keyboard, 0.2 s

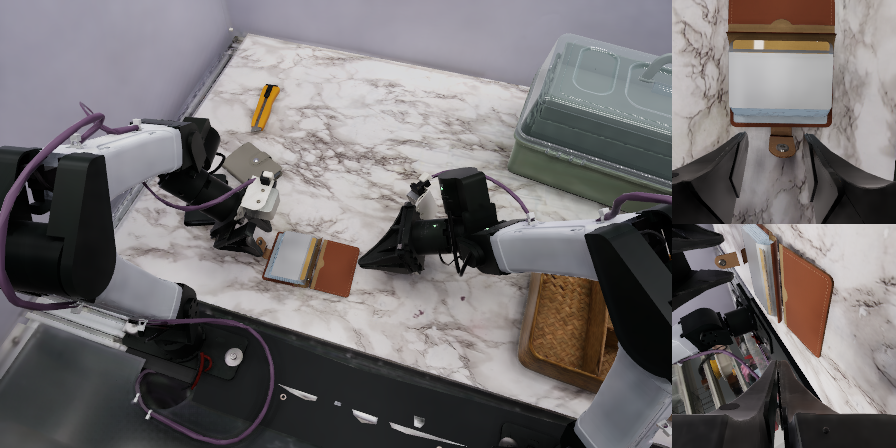R 47 656 332, -86 48 20, 46 88 -14, 0. L -134 657 373, 73 66 -17, -22 0 -98, 43. Camera 714, -1 85 52, 100 1 0

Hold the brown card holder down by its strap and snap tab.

L> a1 f4
